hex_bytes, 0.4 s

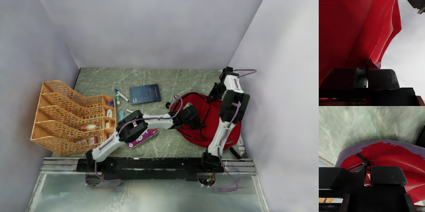R 364 899 601, -13 97 19, 83 21 -51, 10. L 299 897 415, 79 54 28, 50 -84 19, 0. Camera 960, 3 85 52, 100 -3 0

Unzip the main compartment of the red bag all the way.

7FA81E8097FD7FE807FFF80680880580A805803FFF
